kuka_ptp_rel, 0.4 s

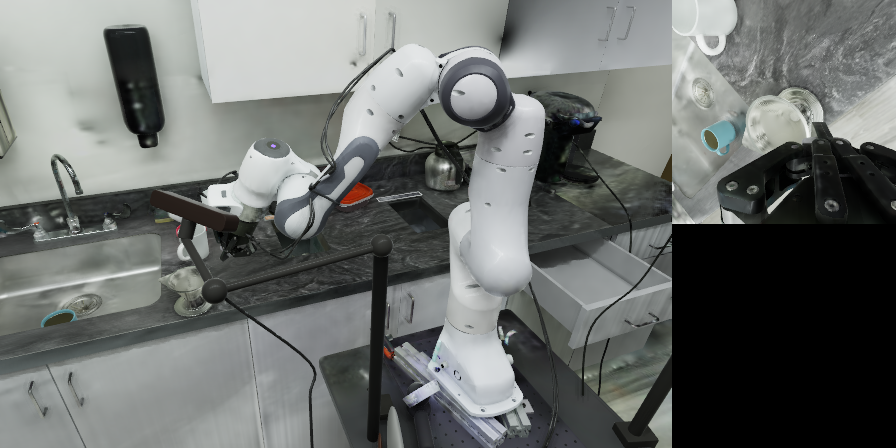R joints 75 -1 -17 -140 -22 165 -56, 315 500 157, 33 34 -88, -66 -58 -47, 0. Camera -610 534 763, 82 -28 -50, -33 -95 0

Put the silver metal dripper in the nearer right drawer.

PTP_REL {A1 0.62, A2 0.05, A3 0.14, A4 -0.06, A5 0.62, A6 0.61, A7 -0.95}
GRIP(0.0)
